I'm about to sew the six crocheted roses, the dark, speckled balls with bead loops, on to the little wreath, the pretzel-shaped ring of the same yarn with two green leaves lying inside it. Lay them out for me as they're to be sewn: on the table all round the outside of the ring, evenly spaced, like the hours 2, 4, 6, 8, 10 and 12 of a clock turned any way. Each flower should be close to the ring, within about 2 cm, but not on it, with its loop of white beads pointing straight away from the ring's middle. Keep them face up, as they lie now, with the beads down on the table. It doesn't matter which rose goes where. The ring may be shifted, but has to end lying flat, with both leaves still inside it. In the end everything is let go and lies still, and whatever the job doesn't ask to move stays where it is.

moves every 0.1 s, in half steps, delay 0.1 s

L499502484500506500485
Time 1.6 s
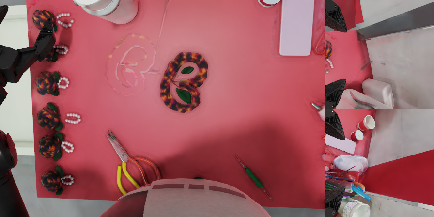C601 R584652248481559578597500524093e572609117 L412685276521558578596502473092e423636145

L498502468500512500485
L489510431496528503487e433448450
L488512403494542503494e409428440
L477520380491554508500
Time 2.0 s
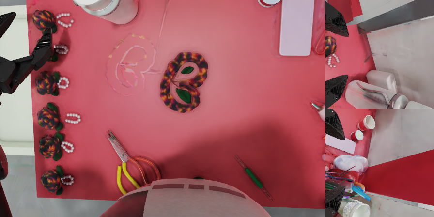C601 R584652248481559578597500524093e572609117 L413685265537558573589501454077e415630139

L479520378489562508500
L476518382488564510500
L477516388488564512500
L478516386488564514500
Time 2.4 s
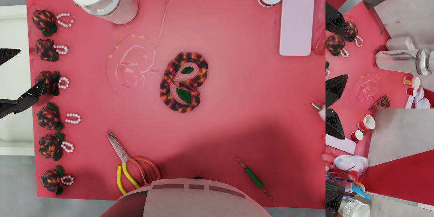C601 R584652248481559578597500524093e572609117 L411687241562564545558502419077e399617135

L480516384491564516500
L479514380492560520500
L478516376492556522500
L482518371494546522500
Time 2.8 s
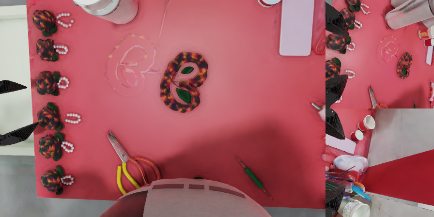C601 R584652248481559578597500524093e572609117 L408690217565575513517502401077e391608134

L483524367496540523500
L487536388497526519500
L492544414498514513500
L495542450497506507500
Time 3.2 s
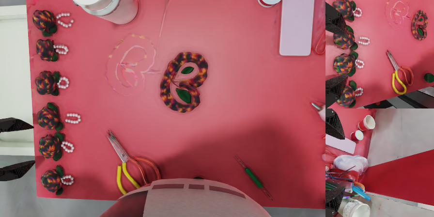C601 R584652248481559578597500524093e572609117 L405697195555583499495502400077e392602130

L499536476
L501518496
L500506498
hold
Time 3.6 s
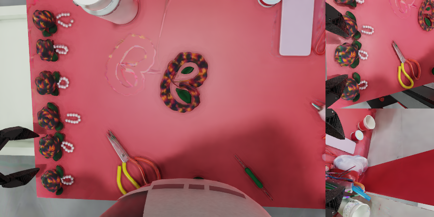C601 R584652248481559578597500524093e572609117 L405701192555584497495500400077e393603129

hold
L505512495
L510524488
L510542488
L507554493
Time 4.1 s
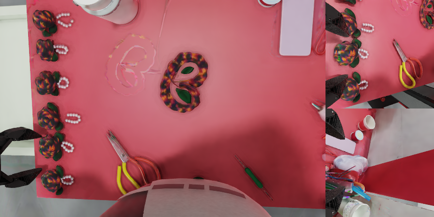C601 R584652248481559578597500524093e572609117 L406706191554584497494501400077e393604130

L504544497
L502526500
L500512500
L500504500
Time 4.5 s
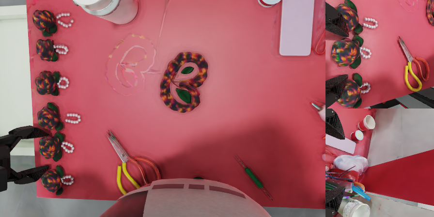C601 R584652248481559578597500524093e572609117 L407712190555584498495501400077e393607132

hold
hold
L500500500500500502460
L500500500500500502460
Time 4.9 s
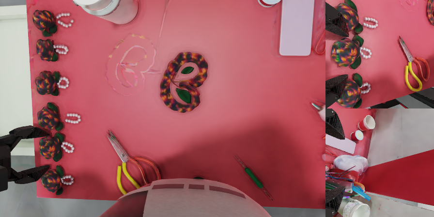C601 R584652248481559578597500524093e572609117 L407712190554584497495500400071e393608132

L502498500500500500460
L500500498500500500473
L500484498500500500473
L500470498500498500473
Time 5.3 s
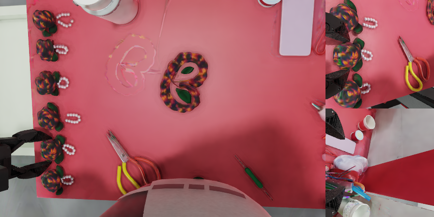C601 R584652248481559578597500524093e572609117 L407711190554584497494500400056e393606131

L507448505
L515432505500502500490
L550442519502506500490
L581460529502506502490
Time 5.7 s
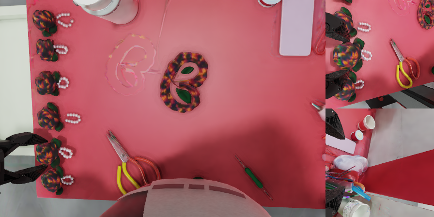C601 R584652248481559578597500524093e572609117 L411700192554584497494500400056e395603127

L617478539502508500490
L636490543502510498490
L645494548502512498490
L646494550502514498490
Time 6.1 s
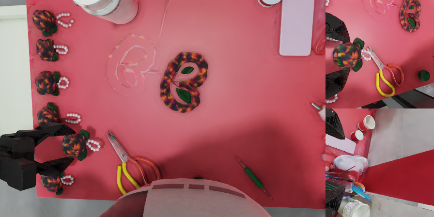C601 R584652248481559578597500524093e572609117 L434698199552585493489499401056e399608127

L646492552503514495490
L646492552503514495490
L648492549501514496490
L650492549503514495490
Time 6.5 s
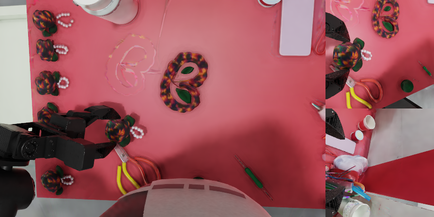C601 R584652248481559578597500524093e572609117 L460699209552585488480499402056e405622136

L650492551503512495490
L648492549501512496490
L645494548501512496490
L643498548501510496490e561560598
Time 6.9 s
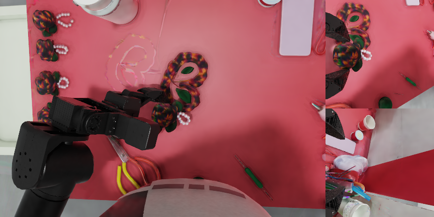C601 R584652248481559578597500524093e572609117 L488699218551585485473499404056e417637151

L624508540502508498490e544542591
L600518534502508500490
L560524517
L530524510e497506535
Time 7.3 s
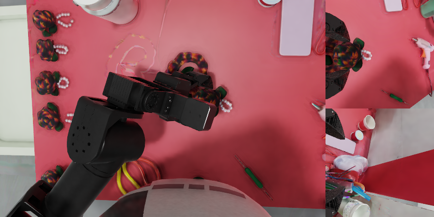C601 R584652248481559578597500524093e572609117 L508702225552584483469500405056e425644164

L509516502e482502524
L498506500
hold
hold
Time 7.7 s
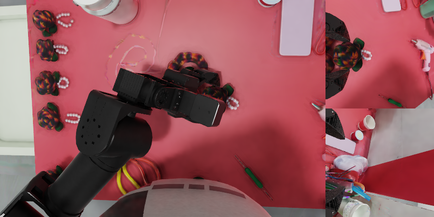C601 R584652248481559578597500524093e572609117 L509704225551584483469500405056e425644168

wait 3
L498510502502504500490
L497522505
L493536505500504500490
L493542503e482500524
L491534504e482498522
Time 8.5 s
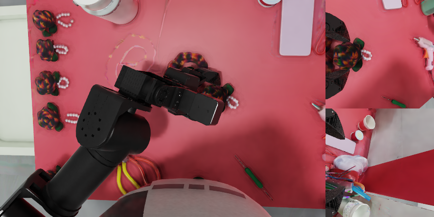C601 R584652248481559578597500524093e572609117 L509709226552583483467501406056e423644169

L492522500
L500508498
L498504500
L498504500
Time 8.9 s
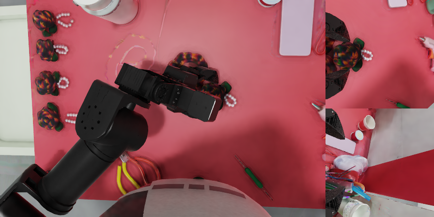C601 R584652248481559578597500524093e572609117 L508712226552584482466501406056e422644171

hold
hold
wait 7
L500500500500502500532
L500500500500500500532
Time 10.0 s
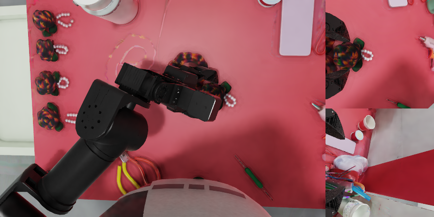C601 R584652248481559578597500524093e572609117 L508712226551584482466501406059e422644171

L500484500500500500527
L502468502500500500512
L498446500
L492430500502498502500
